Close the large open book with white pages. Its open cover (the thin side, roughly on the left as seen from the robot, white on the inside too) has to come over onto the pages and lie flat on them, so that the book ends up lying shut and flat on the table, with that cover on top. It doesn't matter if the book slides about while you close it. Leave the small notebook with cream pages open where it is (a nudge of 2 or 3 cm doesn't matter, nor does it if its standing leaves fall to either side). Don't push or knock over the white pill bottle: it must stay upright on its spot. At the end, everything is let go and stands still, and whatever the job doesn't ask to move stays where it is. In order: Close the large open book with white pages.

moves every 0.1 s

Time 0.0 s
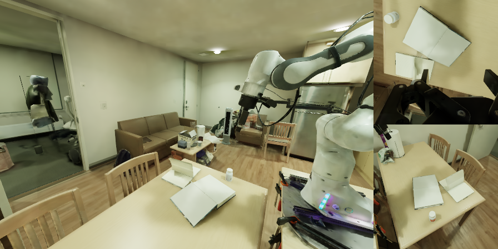C514 R562544413480597512466505406087e683458359

R495509503500505499500
R491518507499510498500
R481535513498520496500
R473549520498528494500
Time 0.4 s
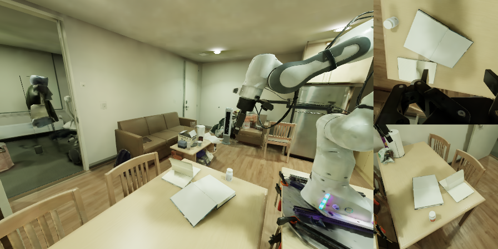C514 R560550414483598513456504410087e677456361

R465562526497535492500
R458569529496539490500
R452573532496542490500
R449575532495543490500
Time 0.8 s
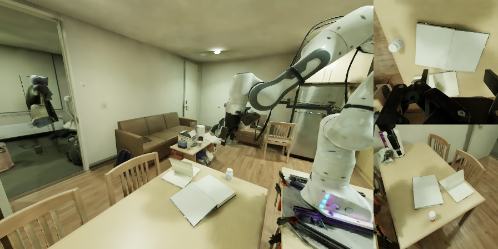C514 R553568421496599514426507433087e653451370

R447576532495543491495
R446576531495543491495
R445577531495543491494
R446577531495544491500
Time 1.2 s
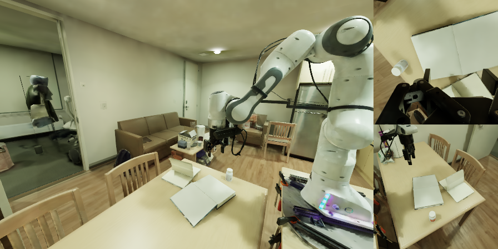C514 R541590429509599508405511469081e626455391

R449577532495544490500
R451577534496544489500
R451576534496543489500
R451576532496543489500
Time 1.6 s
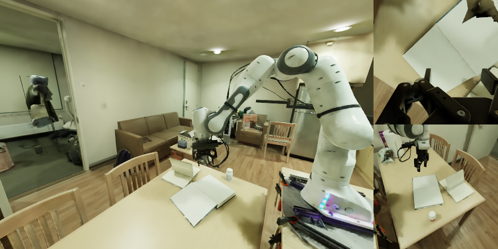C514 R530611438518598496402519511080e605472408

R450576529496544489500
R450576528495544489500
R450573527495543490500
R451571526496541490500
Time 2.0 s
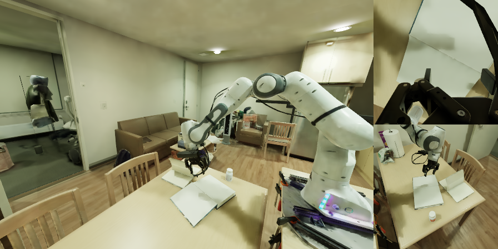C514 R519632446523596483418529549080e591496418

R455563523496536491500
R459555520497532492500
R465542516497525494500
R470531512498519496500
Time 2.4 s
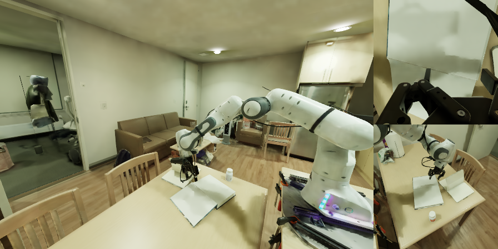C514 R511649451524593473438536570080e584519422

R478517508499512498500
R483507505499507499500
R488500502499504499500
R491497501499503499500
